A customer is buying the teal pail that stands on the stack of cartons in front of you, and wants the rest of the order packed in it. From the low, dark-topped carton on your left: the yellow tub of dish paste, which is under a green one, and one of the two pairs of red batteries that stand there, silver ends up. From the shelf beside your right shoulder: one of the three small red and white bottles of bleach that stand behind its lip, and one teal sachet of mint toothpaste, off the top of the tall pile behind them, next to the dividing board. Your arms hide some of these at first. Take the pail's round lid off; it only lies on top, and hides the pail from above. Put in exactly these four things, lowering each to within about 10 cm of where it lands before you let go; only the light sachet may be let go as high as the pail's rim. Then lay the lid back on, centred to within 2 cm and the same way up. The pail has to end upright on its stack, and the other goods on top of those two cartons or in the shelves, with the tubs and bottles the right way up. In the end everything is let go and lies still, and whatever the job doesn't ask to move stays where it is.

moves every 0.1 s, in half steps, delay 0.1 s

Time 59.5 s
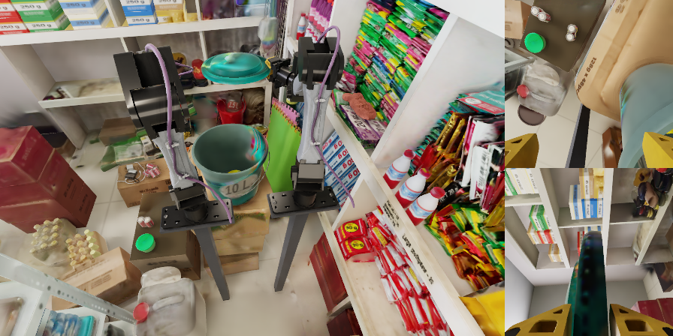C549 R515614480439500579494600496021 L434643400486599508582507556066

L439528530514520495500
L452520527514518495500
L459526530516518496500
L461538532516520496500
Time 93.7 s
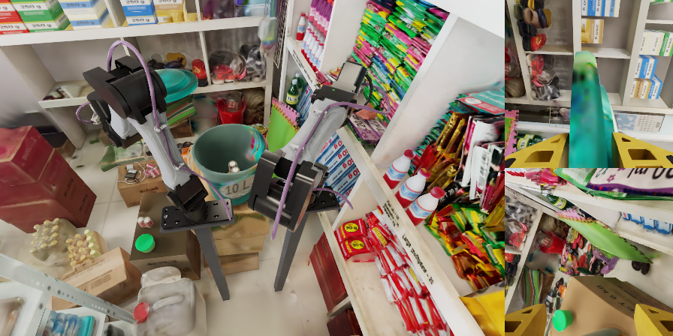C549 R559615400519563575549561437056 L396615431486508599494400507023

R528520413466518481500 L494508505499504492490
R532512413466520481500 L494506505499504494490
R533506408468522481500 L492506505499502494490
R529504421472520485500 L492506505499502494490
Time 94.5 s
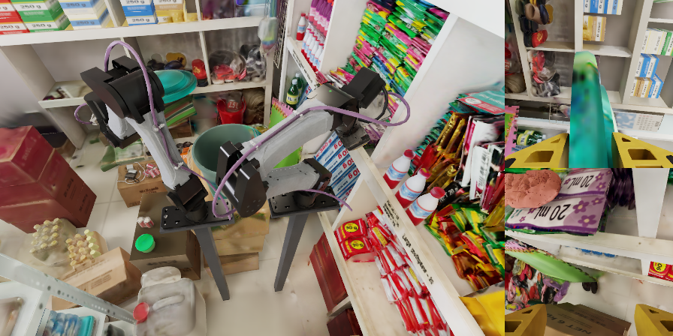C549 R573615380550570551536537414056 L395616432488509599492401508023

R531490427473524487500
R526492435477520488500
R528492433475522488500
R532490433473522489500
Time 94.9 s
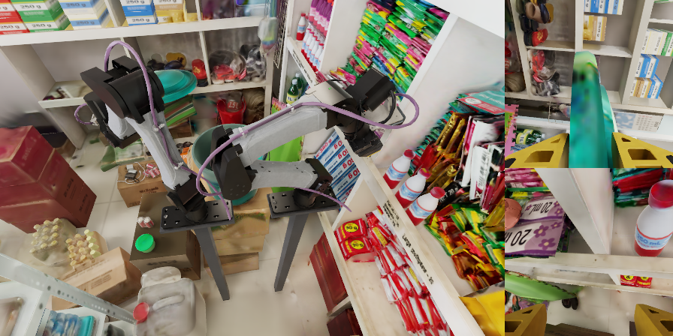C549 R579613371562569537526527407056 L395616432488509599491401508023

R530488439477520490500
R538482434475522488500
R543478430475524488500
R540478436477522488500
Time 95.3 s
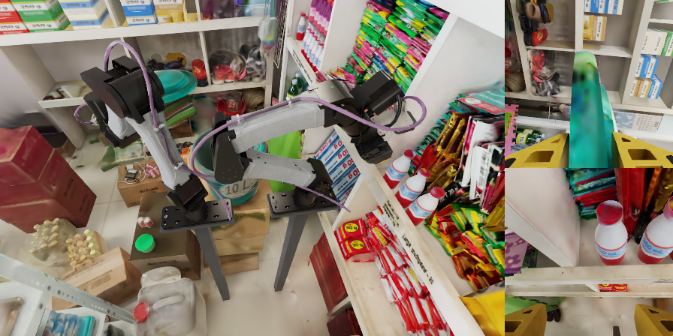C549 R585612360570569519512516402056 L395616432488509599491401508023

R543484442479520488500
R541490450481514490500
R542496452483514492500
R538502456483512494500
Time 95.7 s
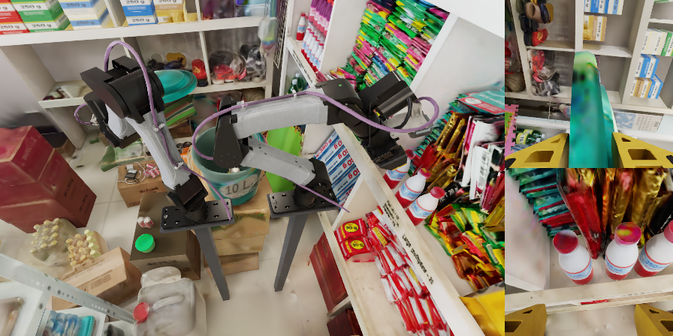C549 R591610353575566508503509400056 L395616432488509599491401508023

R525506469486508497500
R520516478490506499500
R517526484492504503500
R515532485492504505500
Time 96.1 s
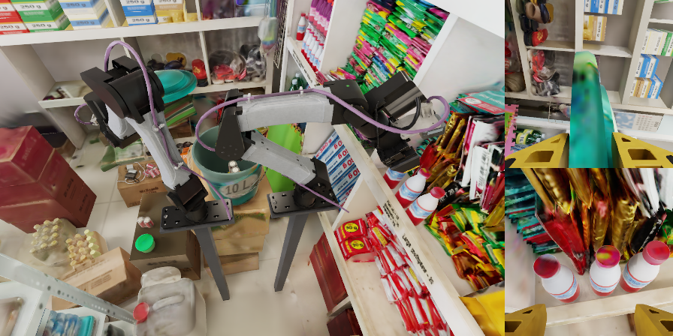C549 R595608350578562503499506400056 L395616432488509599491401508023

R515532487493502507500
R515530487492502505500
R513530487494502505500
R511530487494502505500
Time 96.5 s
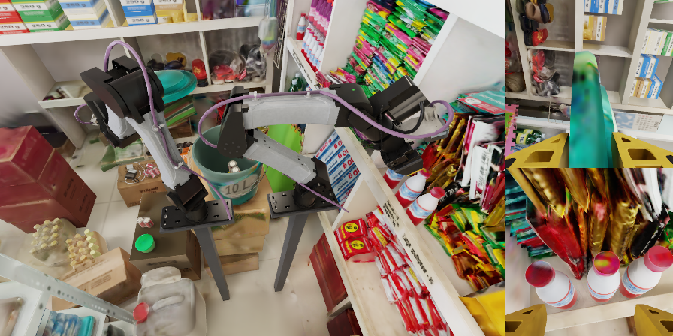C549 R598610349578562502499505400056 L395616432488509599491401508023

R505524487494502505500
R501522492495502507500
R497520492495502507500
R497522492495502507500
